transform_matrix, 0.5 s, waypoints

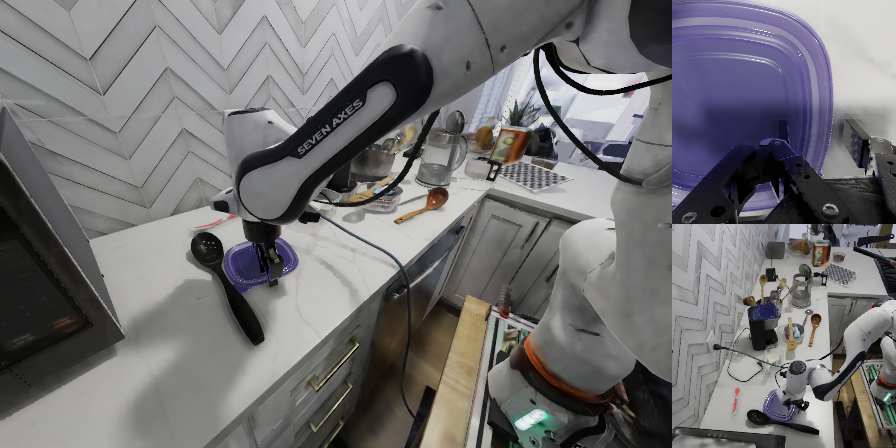R 549 189 13, 0 0 -100, -94 33 0, 48. Camera 207 432 408, 48 -70 -53, -81 -59 6
matrix: -0.333 -0.943 -0.001 0.549 -0.943 0.333 0.004 0.189 -0.003 0.003 -1.000 0.013; gripper: 0.048

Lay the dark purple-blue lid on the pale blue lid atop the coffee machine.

matrix: -0.349 -0.937 0.001 0.543 -0.937 0.349 -0.001 0.187 0.001 -0.001 -1.000 0.009; gripper: 0.000
